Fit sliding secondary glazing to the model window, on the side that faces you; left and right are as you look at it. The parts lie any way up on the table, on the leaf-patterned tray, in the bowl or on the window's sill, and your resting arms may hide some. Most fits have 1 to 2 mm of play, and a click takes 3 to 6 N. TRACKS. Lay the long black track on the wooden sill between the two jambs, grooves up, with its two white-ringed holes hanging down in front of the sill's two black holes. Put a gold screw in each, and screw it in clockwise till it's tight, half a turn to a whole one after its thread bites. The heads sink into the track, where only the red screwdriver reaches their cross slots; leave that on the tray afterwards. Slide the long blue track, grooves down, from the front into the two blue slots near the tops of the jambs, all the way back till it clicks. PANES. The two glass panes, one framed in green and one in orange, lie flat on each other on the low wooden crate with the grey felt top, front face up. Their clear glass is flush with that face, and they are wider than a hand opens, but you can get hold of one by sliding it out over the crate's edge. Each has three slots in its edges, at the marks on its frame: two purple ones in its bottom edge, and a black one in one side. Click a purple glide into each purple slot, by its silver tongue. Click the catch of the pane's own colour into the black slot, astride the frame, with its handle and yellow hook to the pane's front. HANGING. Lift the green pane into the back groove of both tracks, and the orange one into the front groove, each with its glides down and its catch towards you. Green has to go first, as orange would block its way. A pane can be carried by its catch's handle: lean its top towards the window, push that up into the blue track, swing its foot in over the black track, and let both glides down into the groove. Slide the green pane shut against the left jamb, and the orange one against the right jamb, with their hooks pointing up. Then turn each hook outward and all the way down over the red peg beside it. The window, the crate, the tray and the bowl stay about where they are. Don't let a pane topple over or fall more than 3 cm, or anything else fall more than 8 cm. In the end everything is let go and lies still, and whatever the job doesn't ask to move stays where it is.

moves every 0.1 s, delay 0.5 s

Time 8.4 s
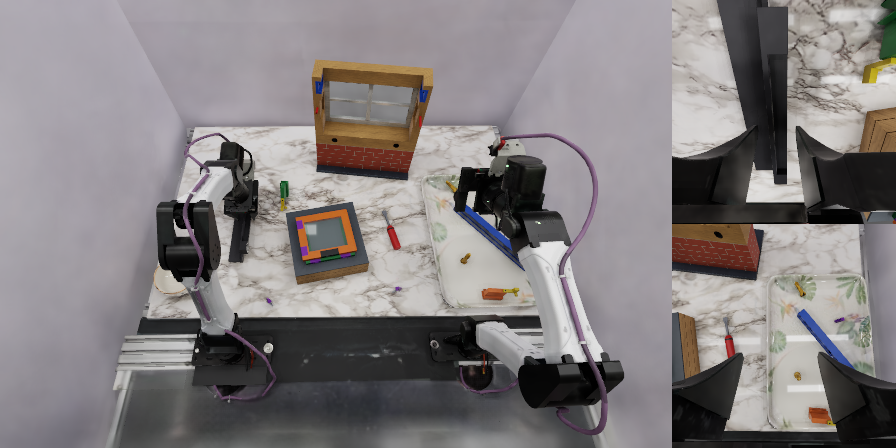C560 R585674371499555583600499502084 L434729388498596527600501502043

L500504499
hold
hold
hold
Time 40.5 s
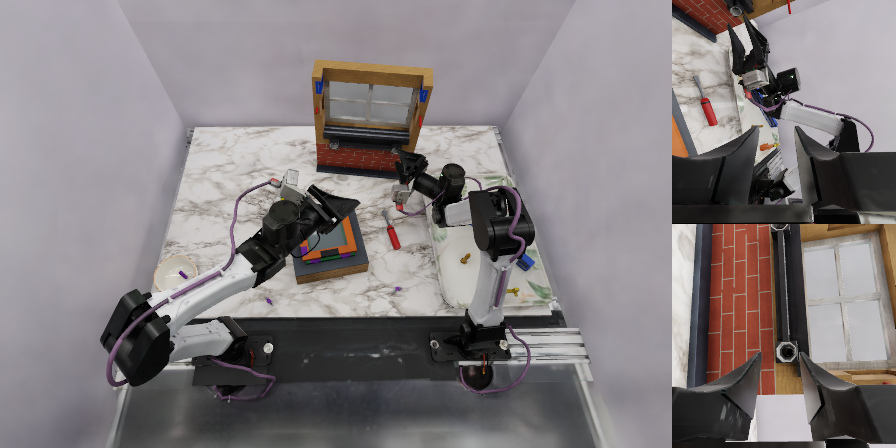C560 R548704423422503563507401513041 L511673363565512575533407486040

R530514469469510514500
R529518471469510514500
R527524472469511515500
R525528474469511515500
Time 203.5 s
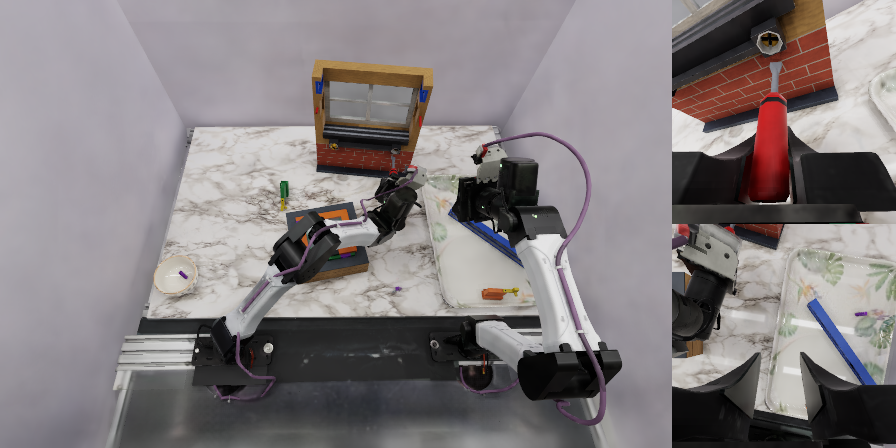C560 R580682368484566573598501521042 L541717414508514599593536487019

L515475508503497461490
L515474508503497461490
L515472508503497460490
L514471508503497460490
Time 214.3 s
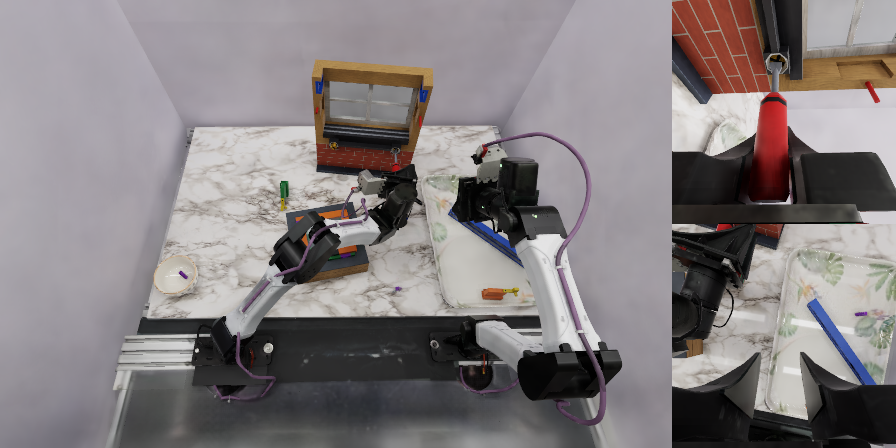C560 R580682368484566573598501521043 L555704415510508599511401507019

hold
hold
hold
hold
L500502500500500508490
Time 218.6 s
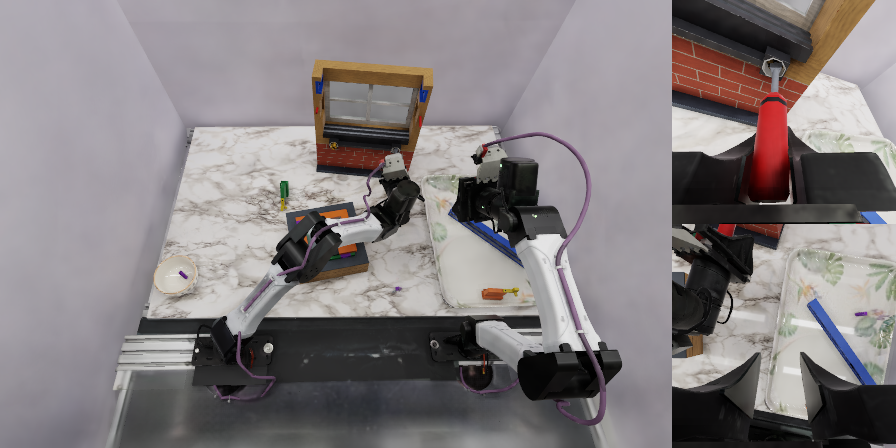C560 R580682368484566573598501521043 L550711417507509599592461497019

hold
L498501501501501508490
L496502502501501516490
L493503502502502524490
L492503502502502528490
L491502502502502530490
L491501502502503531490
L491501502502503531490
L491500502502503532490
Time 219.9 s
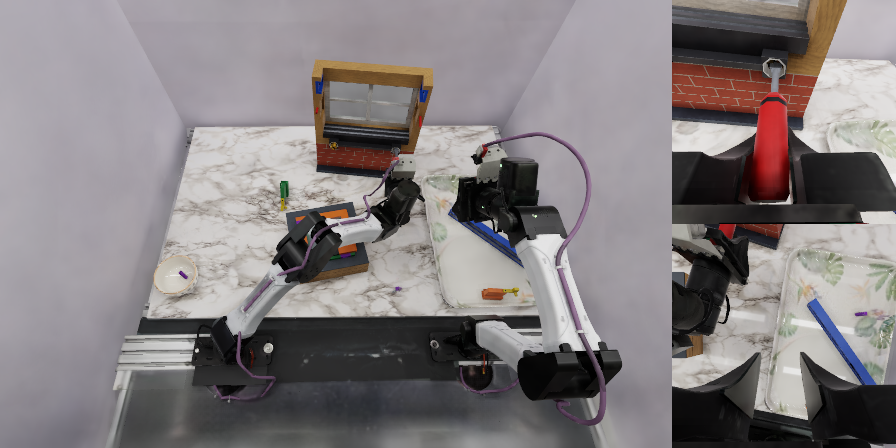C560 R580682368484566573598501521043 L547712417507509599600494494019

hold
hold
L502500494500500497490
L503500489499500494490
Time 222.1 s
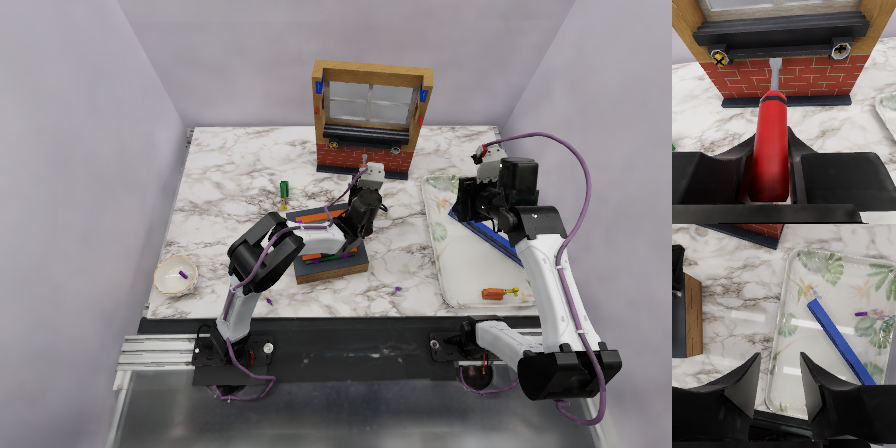C560 R580682368484566573598501521043 L520705404508512599599506491020

L479489507506502493490
L483488505506502494490
L491488500505502495490
L495491499505502496490
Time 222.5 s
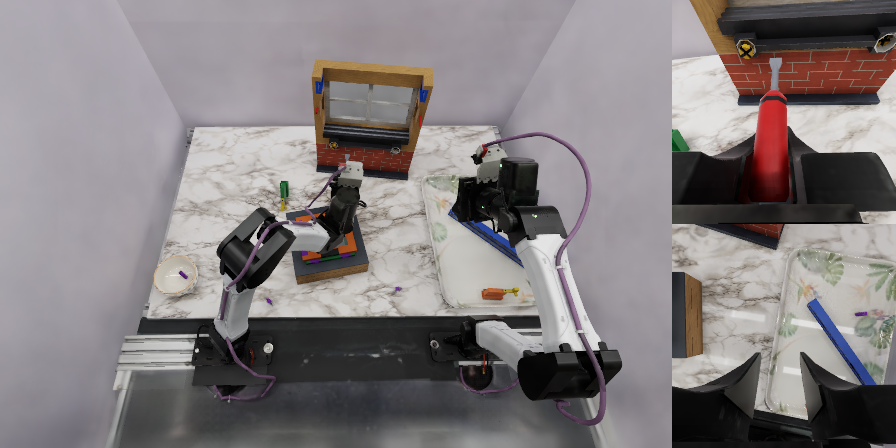C560 R580682368484566573598501521043 L508710408508513599600505492020

L497493499504502497490
L496497499504501497490
L494501500503501498490
L494505499
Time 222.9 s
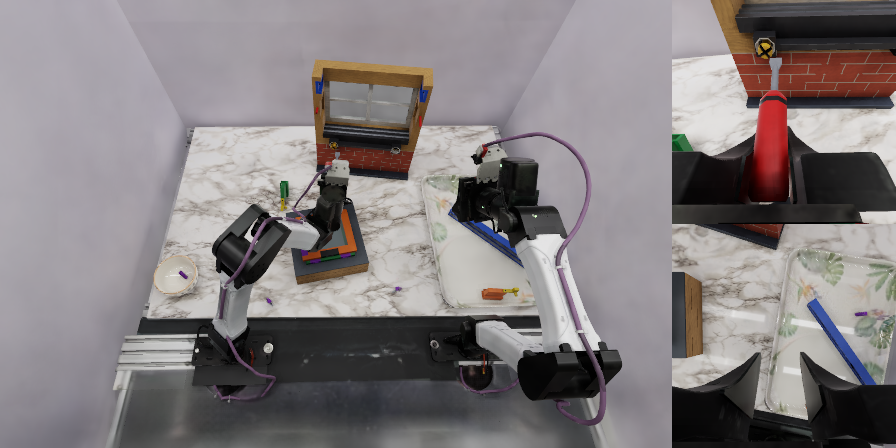C560 R580682368484566573598501521043 L501711411508511599600502492020

L495508499
L495509499
L497506498
L498503496
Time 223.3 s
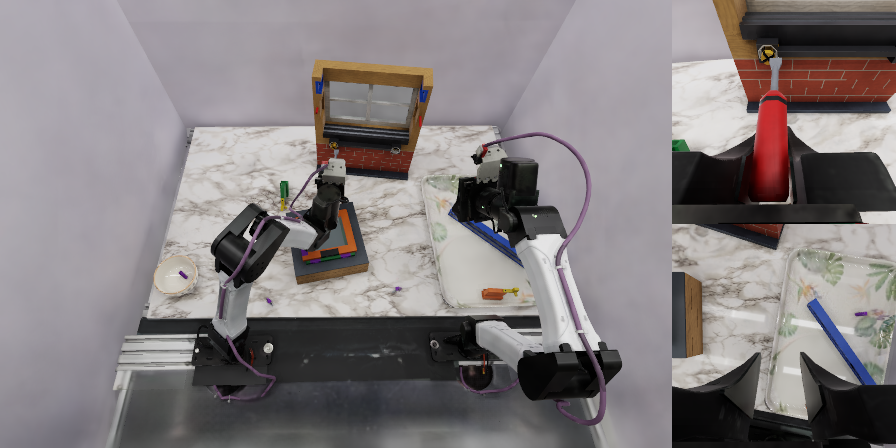C560 R580682368484566573598501521043 L501710412510508599600500490020

L498500495
L498499495
L498500495
L498500495
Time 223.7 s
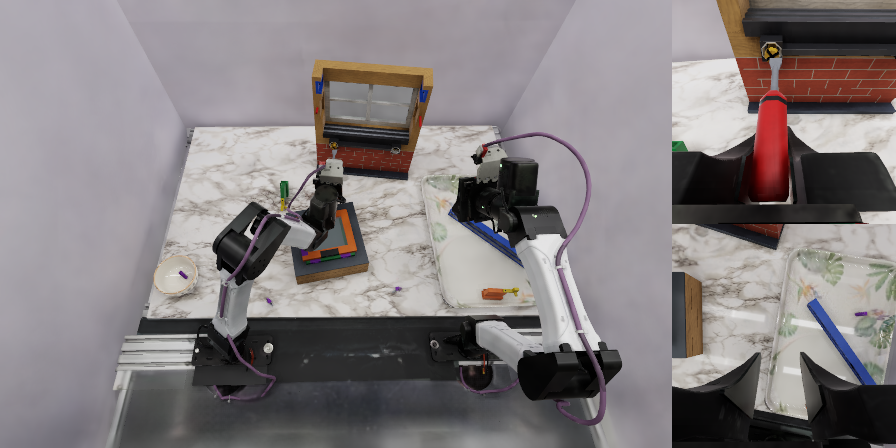C560 R580682368484566573598501521043 L499712414510508599599499490020

L498499496
L500497497
L501496499
L501496499
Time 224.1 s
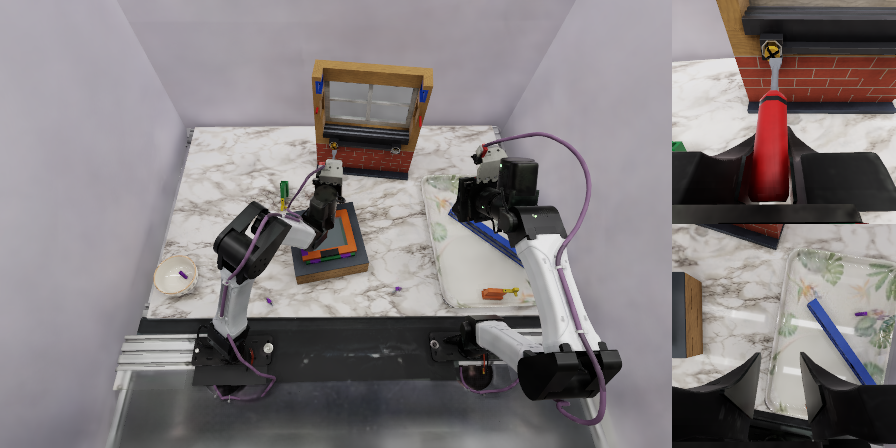C560 R580682368484566573598501521043 L499712414511508599599499489020

L501497499
L501498499
L501498499
L501498499
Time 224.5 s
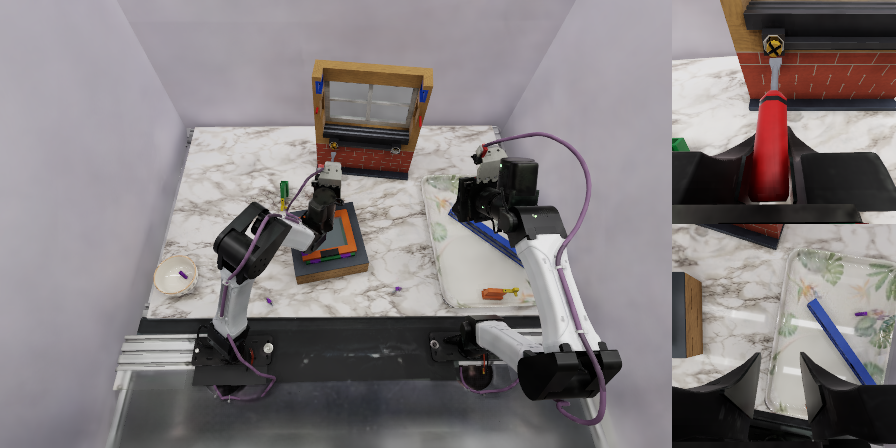C560 R580682368484566573598501521043 L498713413511507599599499489020

hold
hold
hold
hold
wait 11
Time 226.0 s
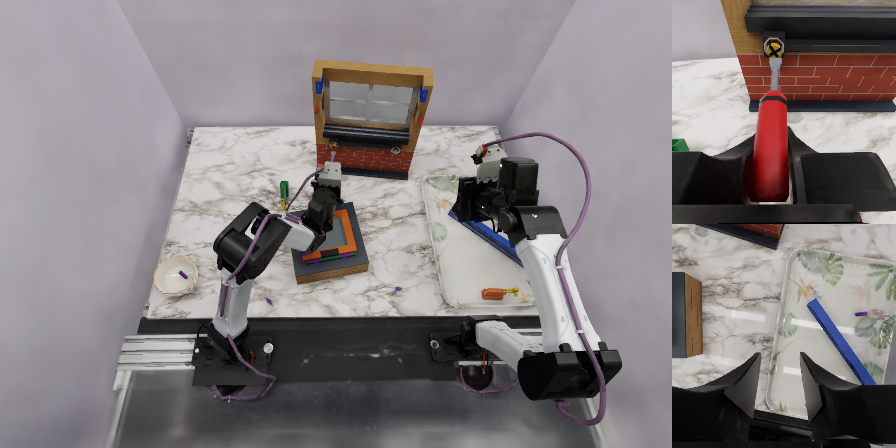C560 R580682368484566573598501521043 L498713413511507599599499489020

L502501501499499493490
L505501501498499485490
L508501502497499478490
L509500502497498473490
L510499503497498471490
L511498503497498470490
L511498504497498469490
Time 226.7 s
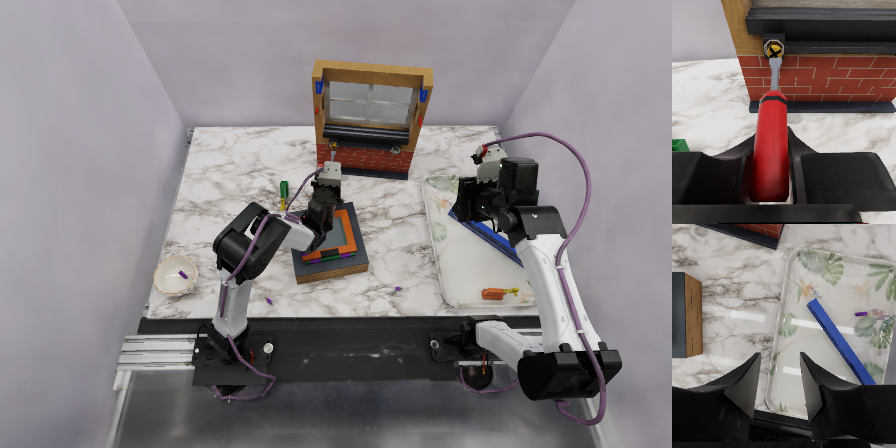C560 R580682368484566573598501521043 L499712413511506599599497489020

L511497505497498469490
L511497506497498469490
L511496506497498469490
L511495507497499469490
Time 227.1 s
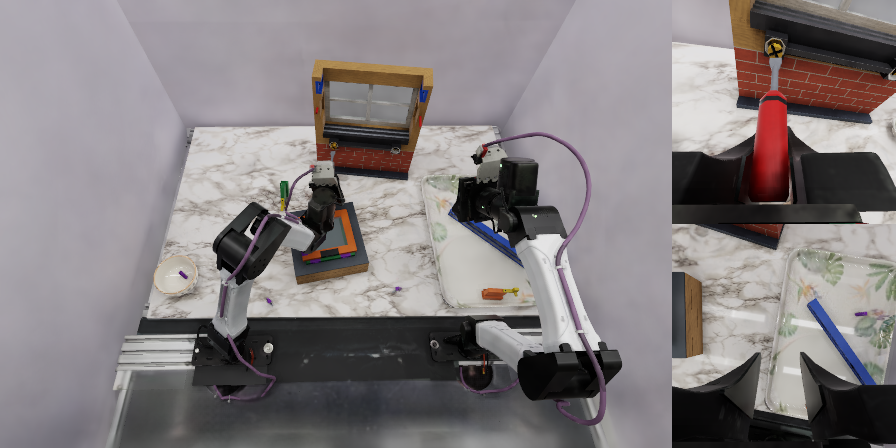C560 R580682368484566573598501521043 L500712413511507599597477491020

L511495508497499469490
L511494508497498469490
L509494509497498469490
L507497509497498476490
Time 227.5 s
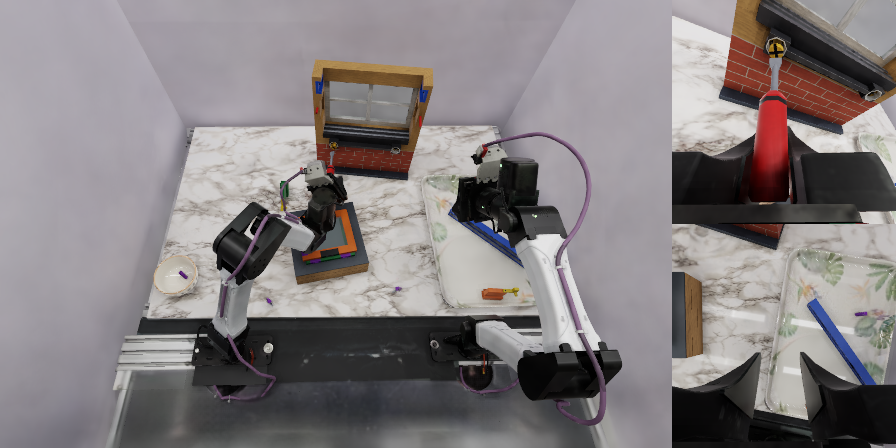C560 R580682368484566573598501521043 L502711412511507599588452494020

L505500508498499484490
L503501508499499491490
L502502508499499494490
L502503508499499496490
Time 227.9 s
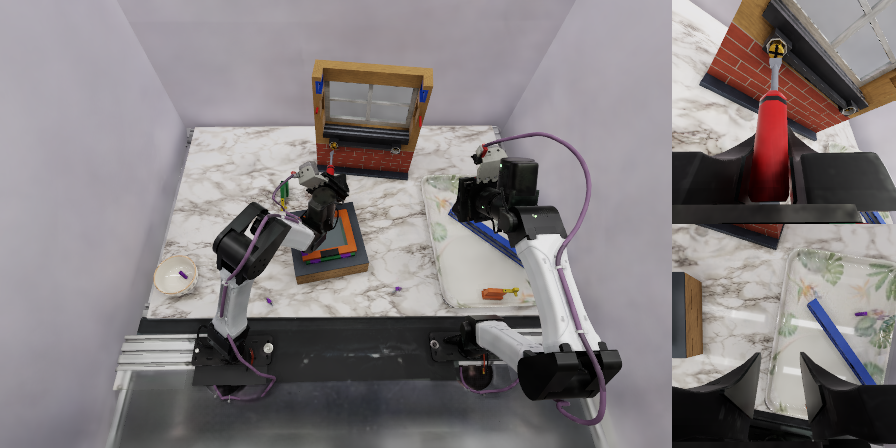C560 R580682368484566573598501521043 L505709413511507599572431497020

L502503508499499497490
L501504507
L500508504
L499509502
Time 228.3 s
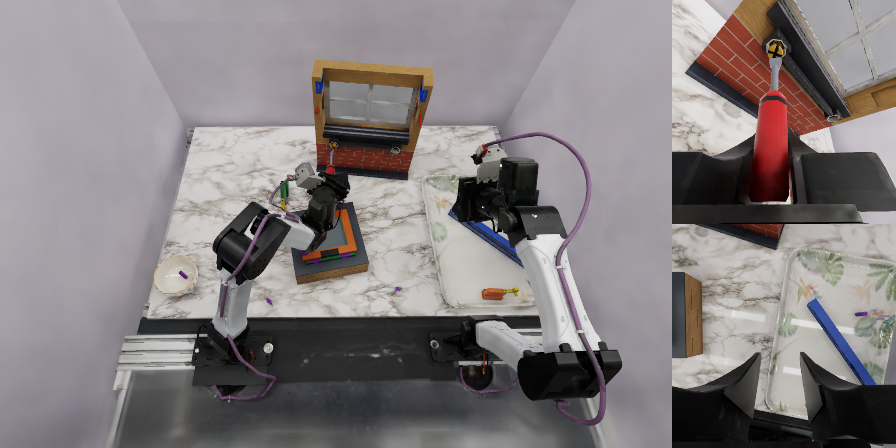C560 R580682368484566573598501521043 L506708413511507599562421499020

L499505501
hold
L500498500
L500497500
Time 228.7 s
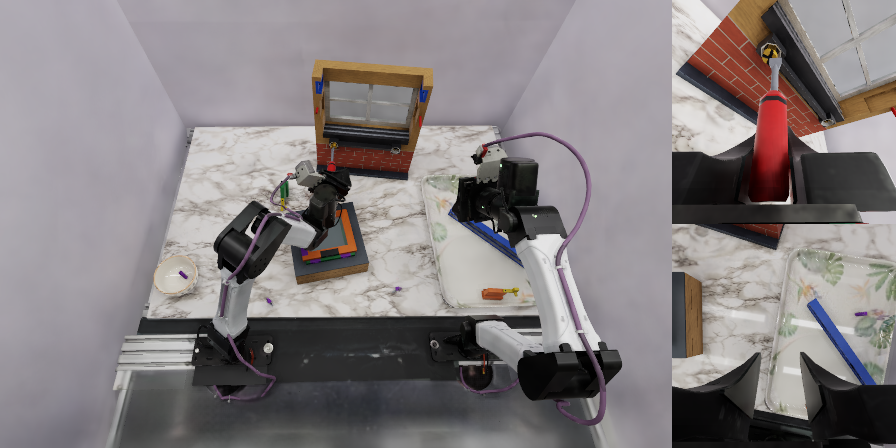C560 R580682368484566573598501521043 L506707414511506599559419499020

L500497500
L500498500
L500498500
L500498500
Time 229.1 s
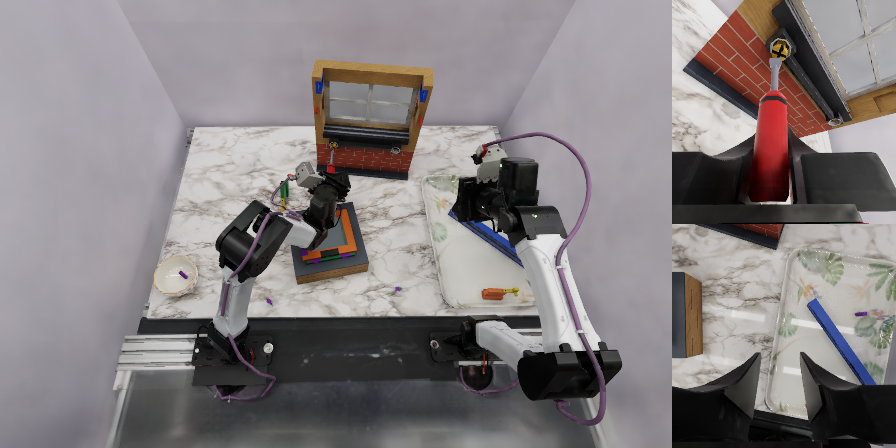C560 R580682368484566573598501521043 L506710415510508599559419500020

L501498500
L500498500
L500498500
L500498500
L500498500
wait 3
L500498501
L501498503
L501497504
L501498505
L500501504
L500504504
L500505504
L501506504
L501508504
L501511504498501502490
L501513504497501503490
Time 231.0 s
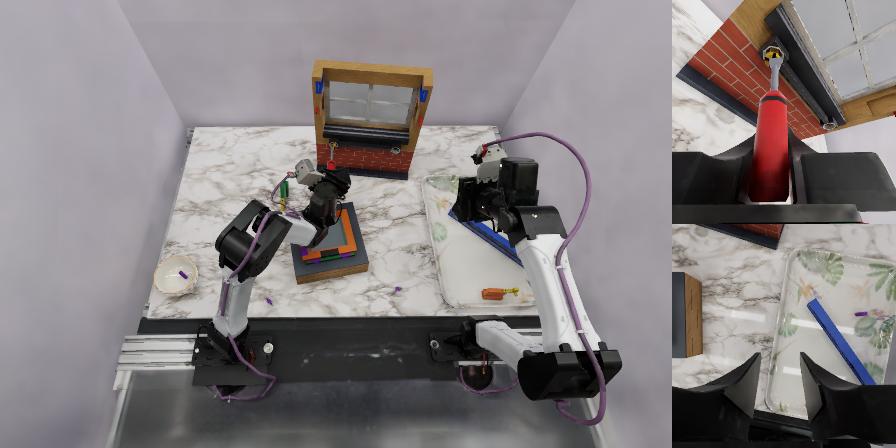C560 R580682368484566573598501521043 L506707416510506599558419499020

L500515503497501503490
L500513503497501503490
L501512503497501503490
L501512504497500503490
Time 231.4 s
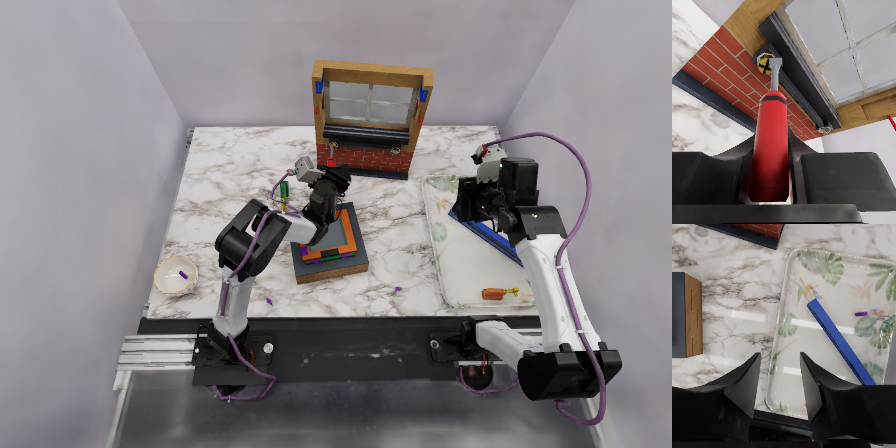C560 R580682368484566573598501521043 L506705418510504599557418498020

L501513504497500503490
L501514504497500503490
L500515503497500503490
L500515504497500503490
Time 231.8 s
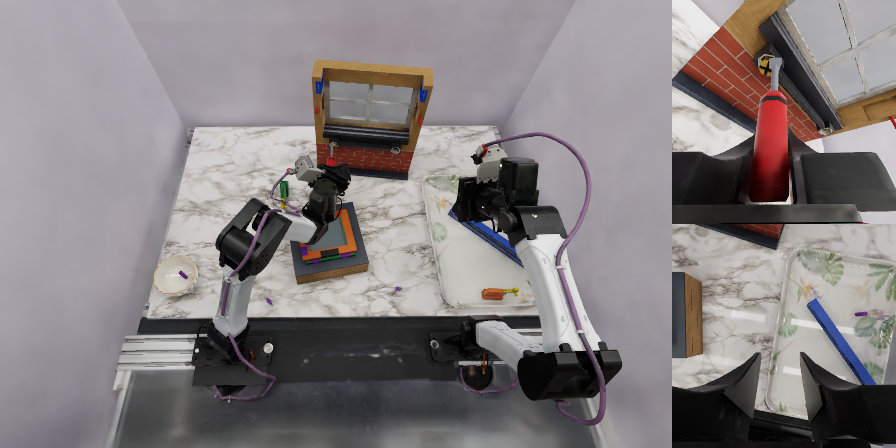C560 R580682368484566573598501521043 L506705419510504599557418498020

L500500500500500500490
hold
L500501499
L500501498
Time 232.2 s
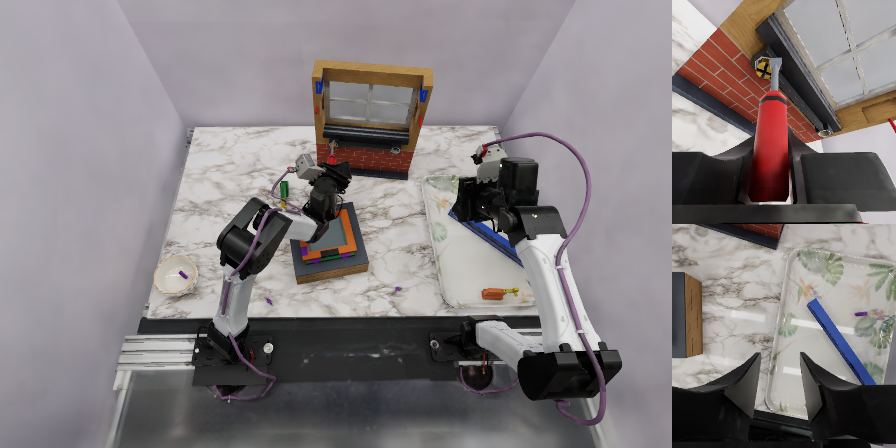C560 R580682368484566573598501521043 L507705420510504599557418497020

L499501497
L499501496
L499501496
L500501494
L501501491
L501501491
L501501491
L499501492
L499502492
L499500493
L501495495
L502494497
L501495499
hold
L498501501
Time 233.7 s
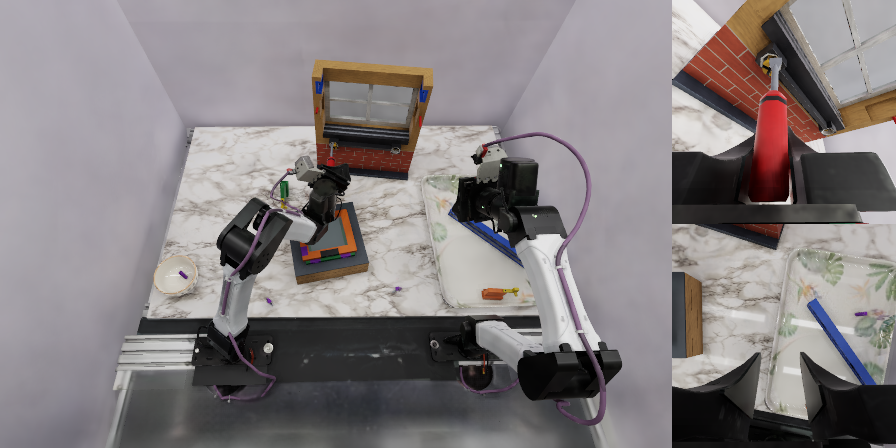C560 R580682368484566573598501521043 L506707419510505599557418498020

L498502501
L499502501
hold
hold
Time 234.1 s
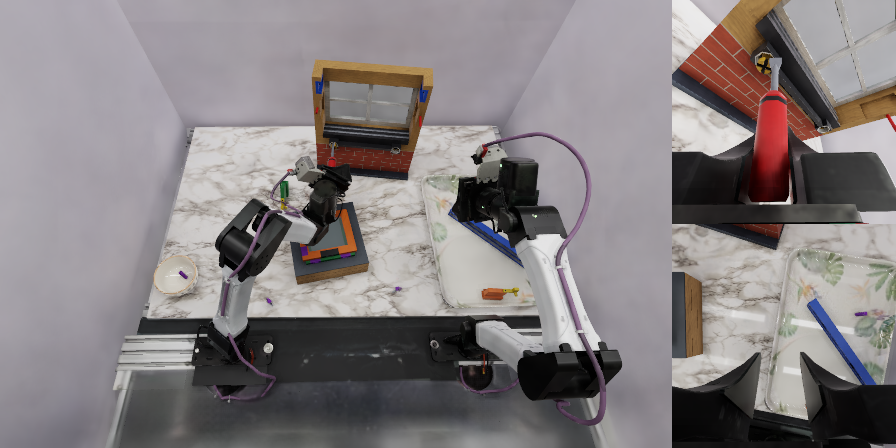C560 R580682368484566573598501521043 L507705417511504599557418497020

hold
L500503500
L500504500
L500505501
L500507501
L499509501
L500511501
L500513501
L500516501
L500518501
L500520501
L500523501497500502490
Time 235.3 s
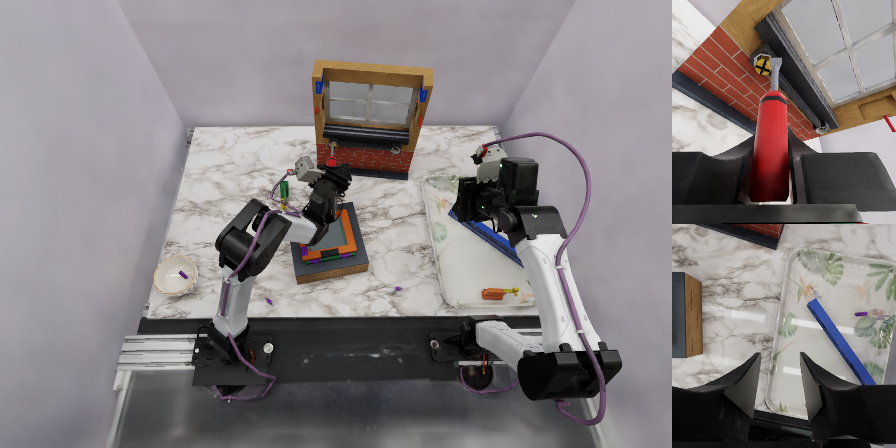C560 R580682368484566573598501521043 L507704418510503599556417496020

L499525501497500502490
L499524501497500502490
L499522501497500502490
L499520501497500502490
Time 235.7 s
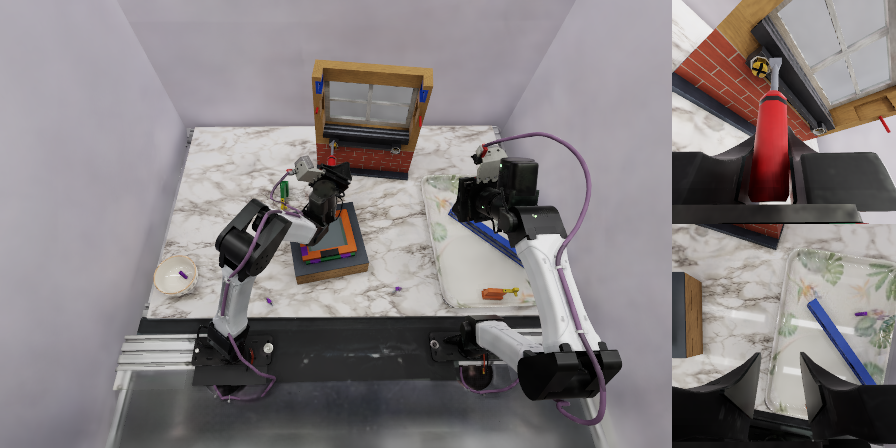C560 R580682368484566573598501521043 L507703418511501599555417495020

L499518501497500502490
L499518501497500502490
L499519501497500502490
L499517501497500502490
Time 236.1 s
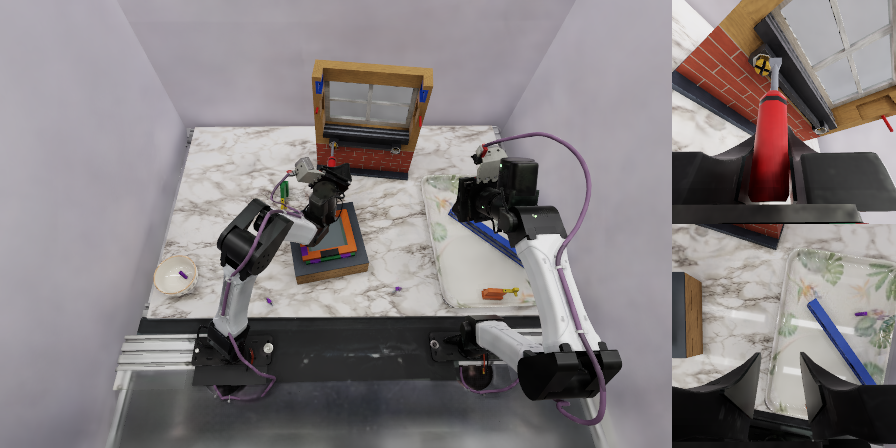C560 R580682368484566573598501521043 L507705418511501599555417495020

L499512501
L499509500
L500509500
L499509500
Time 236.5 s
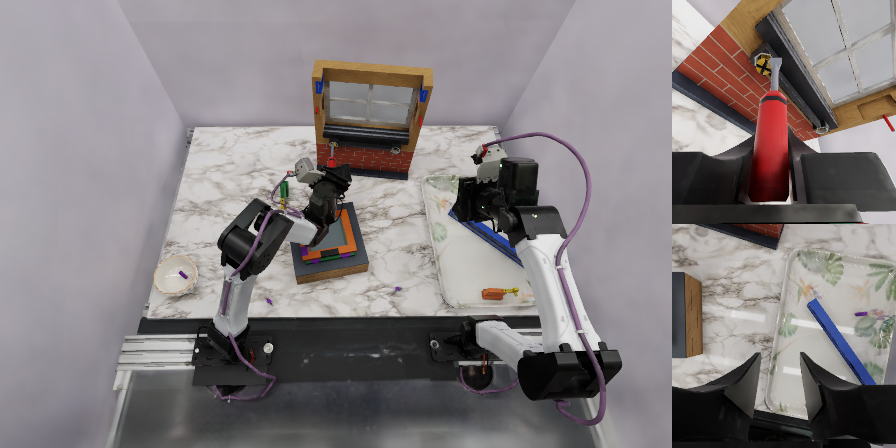C560 R580682368484566573598501521043 L507706418511501599556417495020

L499508500
L499508500
L500508500
L500508500
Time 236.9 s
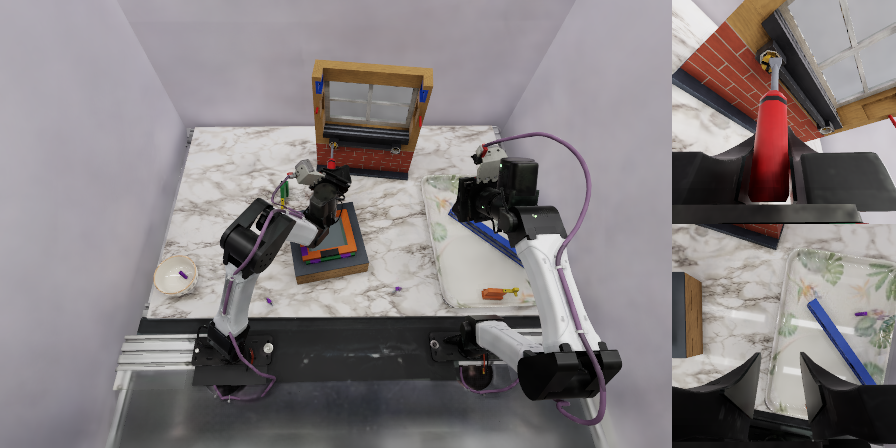C560 R580682368484566573598501521043 L507707418510501600556417496020

L500508500
L500507500
L499507500
L499507500
L499506500
L499506500
L499506500
L501506499
L502506499
L502506499
L503506499
L503506499
L502506499
L502506499
L502506499
L502505499
L502505499
L502505499
L502505499
L502505499
L502505499
L502505499
L502505499
L503504499
L504503499
L505502499
L506501499
L506501499
L506496499
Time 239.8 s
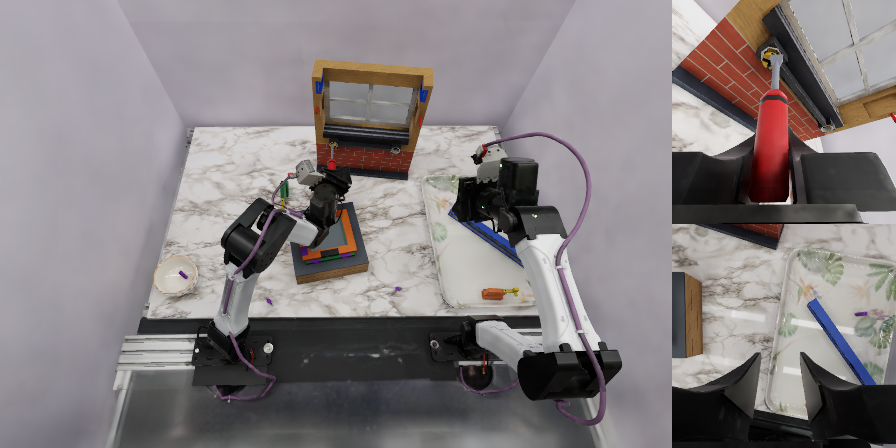C560 R580682368484566573598501521043 L507708418511502599556417495020

L508471501508501494490
L508472501508501494490
L507472501508500494490
L506472502508500495490
L505473502508500495490
L504473503507500495490
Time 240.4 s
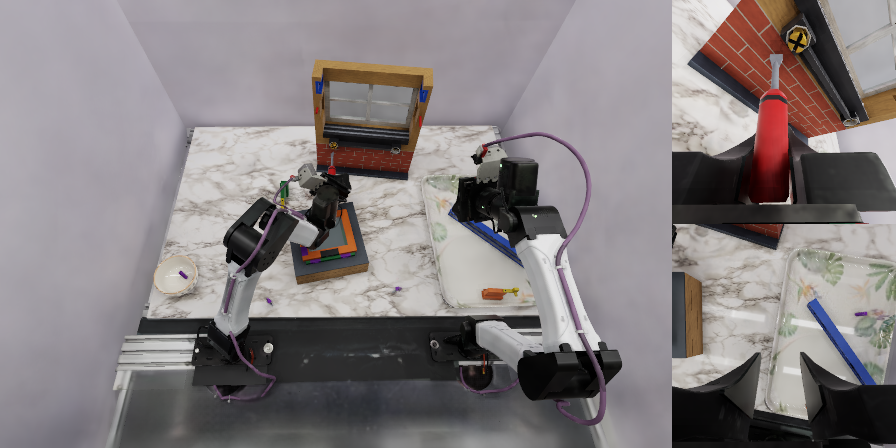C560 R580682368484566573598501521043 L507716417510511599561421502020

L503476503507500495490
L501480502505499496490
L499485501504499497490
L499490500
L500493500
L500495500
L500497500
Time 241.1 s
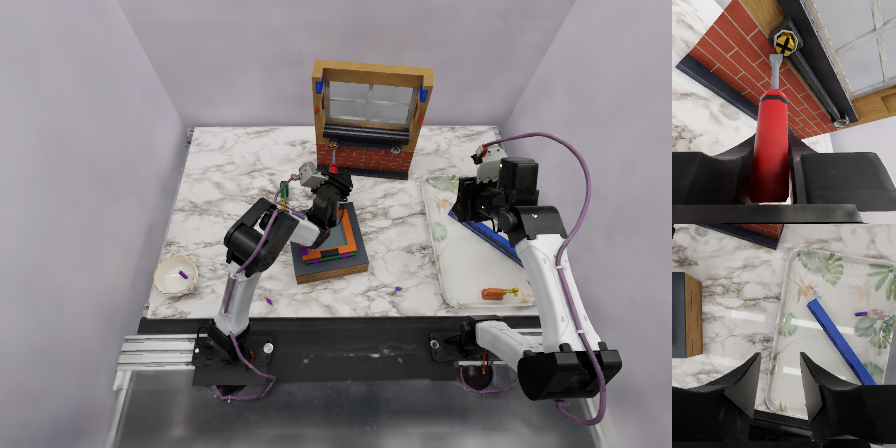C560 R580682368484566573598501521043 L508712418511507599558419499020

hold
hold
L500503500
L500503500
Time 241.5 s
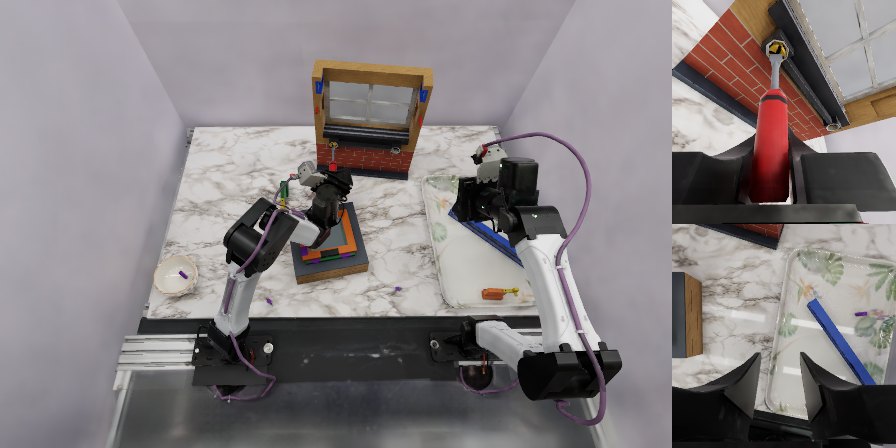C560 R580682368484566573598501521043 L508710418510504599557418497020

L500503500
L500503500
L500503500
L500503500
